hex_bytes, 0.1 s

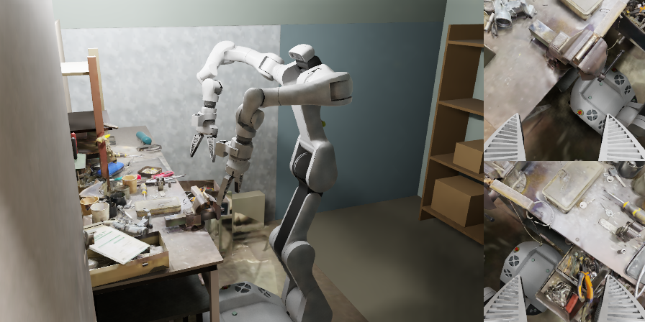R -187 691 1939, -15 97 -21, -83 0 56, 119. L -51 693 1508, -23 97 12, 50 1 87, 119. Base. Camera 863, 0 34 94, 100 0 0

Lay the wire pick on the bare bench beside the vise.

80080080080080080003380080080080080080001C8417F7803
